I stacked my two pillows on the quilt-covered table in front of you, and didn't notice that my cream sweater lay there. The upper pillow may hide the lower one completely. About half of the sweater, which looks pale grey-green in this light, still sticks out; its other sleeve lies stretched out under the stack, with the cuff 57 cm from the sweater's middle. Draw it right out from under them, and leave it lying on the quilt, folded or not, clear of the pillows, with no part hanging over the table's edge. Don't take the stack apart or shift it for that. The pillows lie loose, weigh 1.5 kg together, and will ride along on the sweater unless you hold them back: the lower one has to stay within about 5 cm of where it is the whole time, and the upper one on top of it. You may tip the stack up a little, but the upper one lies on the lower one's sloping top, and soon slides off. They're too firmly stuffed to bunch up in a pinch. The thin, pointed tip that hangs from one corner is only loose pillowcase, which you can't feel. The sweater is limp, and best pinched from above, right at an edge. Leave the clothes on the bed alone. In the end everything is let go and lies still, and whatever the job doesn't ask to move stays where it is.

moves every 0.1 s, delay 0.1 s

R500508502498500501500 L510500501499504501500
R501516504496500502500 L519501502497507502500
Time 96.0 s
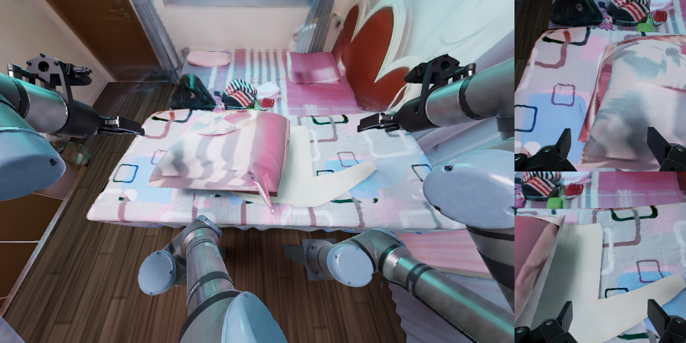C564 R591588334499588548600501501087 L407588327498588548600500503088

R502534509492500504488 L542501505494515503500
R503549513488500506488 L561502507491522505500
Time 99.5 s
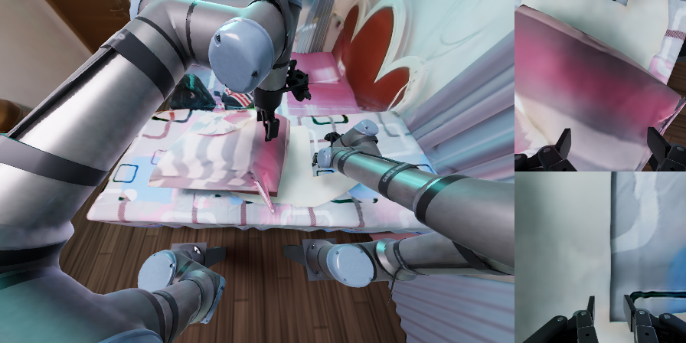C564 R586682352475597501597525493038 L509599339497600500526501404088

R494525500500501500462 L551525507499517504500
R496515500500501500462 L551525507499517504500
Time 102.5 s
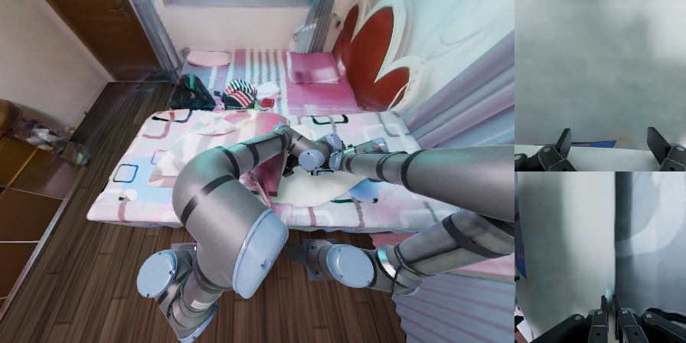C564 R584686352433574505574567494009 L531677346445583510483500401088

hold
hold
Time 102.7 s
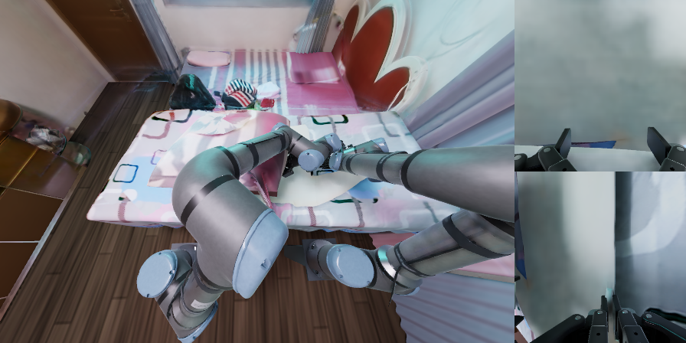C564 R584686352433574505574567494009 L531677346445583510483500401088

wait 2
R507498499
R515496499
R526491499500499499490
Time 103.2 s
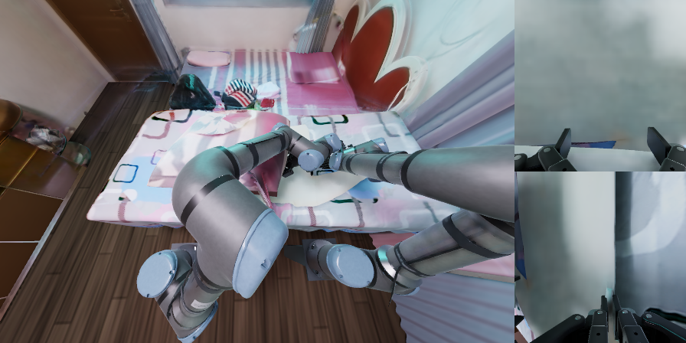C564 R584685352433574505574567494009 L531677346445583510483500401088

R534487499500500497490
R548479499499500493490
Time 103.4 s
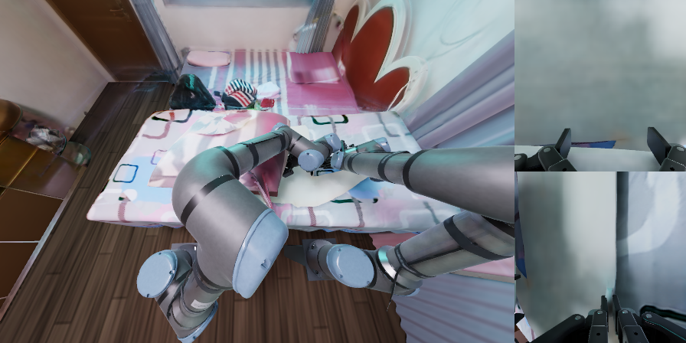C564 R586685352433574505574567494009 L531677346445583510483500401088

R560472499499500489490
R570466499499500486490
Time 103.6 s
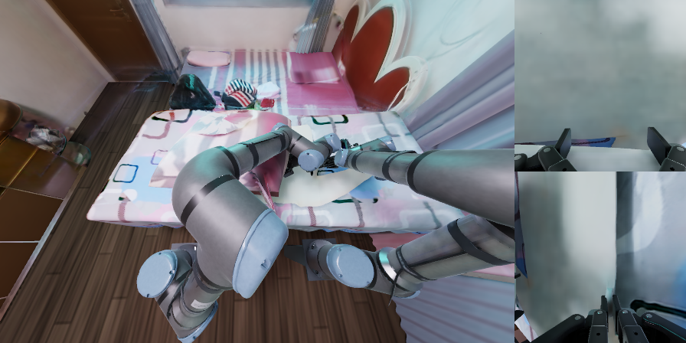C564 R591683352435576505576565494009 L531677346445583510483500401088

R576461498499500484490
R580459498499500482490
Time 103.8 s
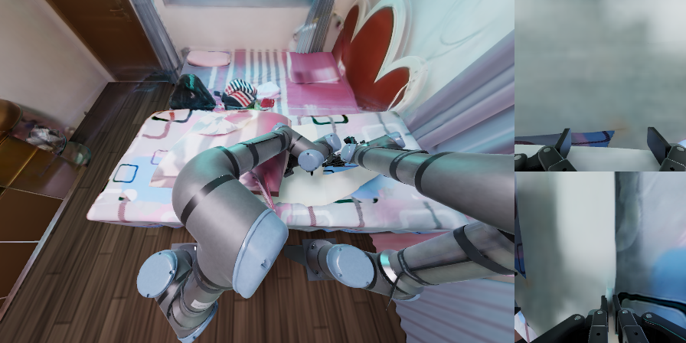C564 R599679352439579504579561494009 L531677346445583509483500401088

R582457497499500482490
R583455497499500481490
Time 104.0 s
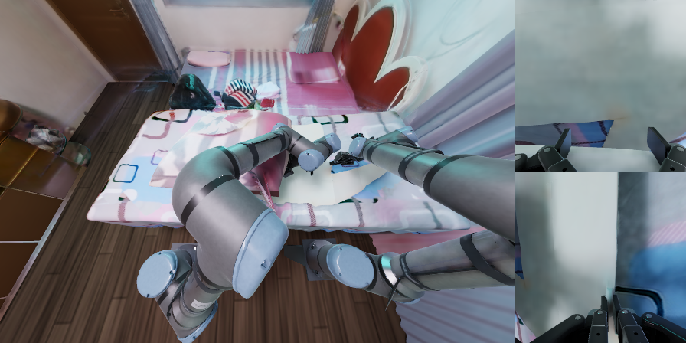C564 R608674352445584504583555494009 L531677346445583509483500401088

R584453497498500481490
R586451497498500480490
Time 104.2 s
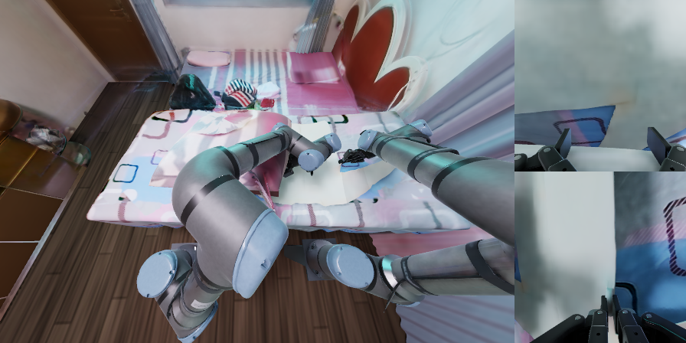C564 R618669352452588503587548494009 L531677346445583510483500401088

R588449497498500479490
R590447497499501479490
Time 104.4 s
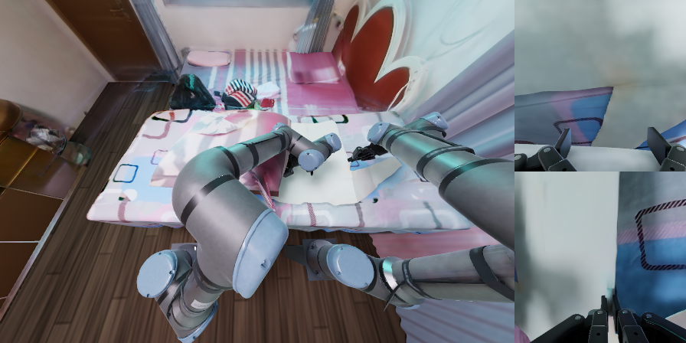C564 R628663351459591503591541493009 L531677346445583510483500401088

R590445497499501479490
R590444497499501479490
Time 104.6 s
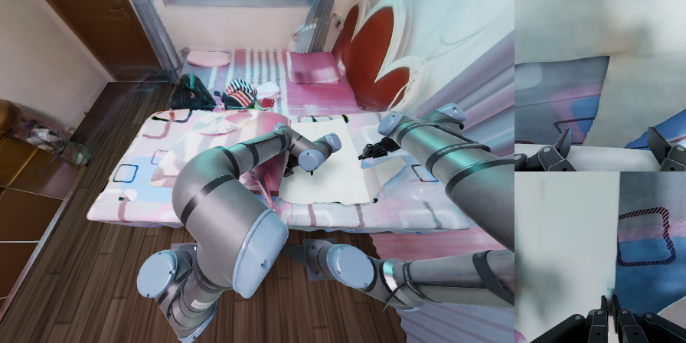C564 R639657351467594502594533493009 L531677346445583510483500401088

R591443497499500478490
R591443497498500478490
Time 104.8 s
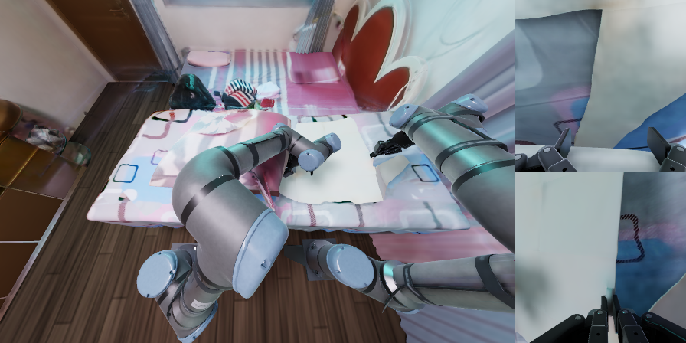C564 R649651351475597502597525493009 L531677346445583510483500401088

R591443497498500478490
R591444497498500478490
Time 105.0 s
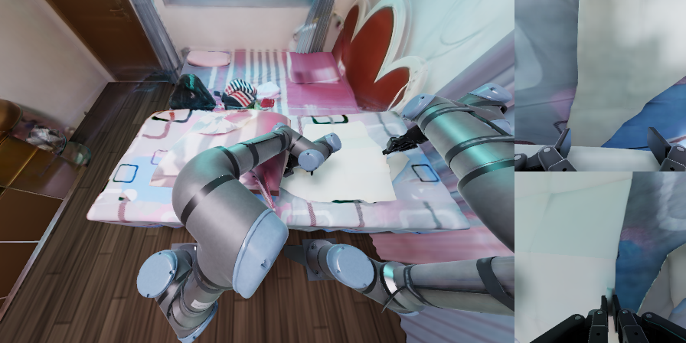C564 R660644351484599501599516493009 L531677346445583510483500401088

R591444497498500479490
R590444497498500479490
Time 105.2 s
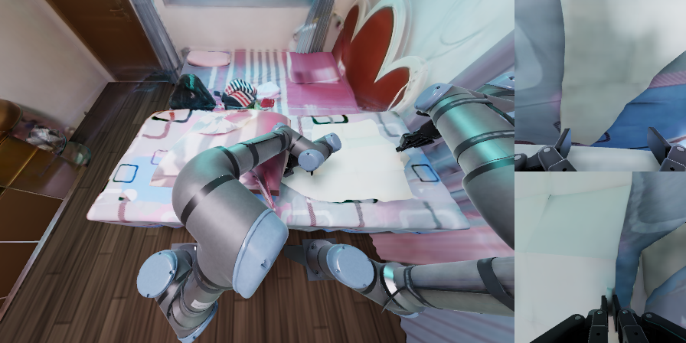C564 R671637351494600501600506493009 L531677346445583510483500401088

R590444497498500479490
R590444497498501478490
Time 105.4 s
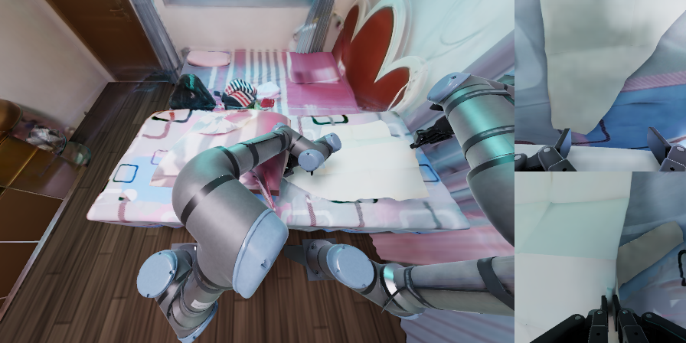C564 R681630351502600500600498493009 L531677346445583510483500401088

R591444497498501478490
R591444497498501478490
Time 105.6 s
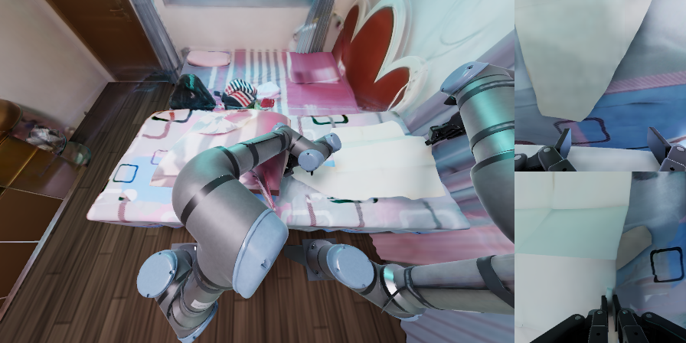C564 R692624350511599499599489493009 L531677346445583510483500401088

R590444497498500479490
R587446497498500480490
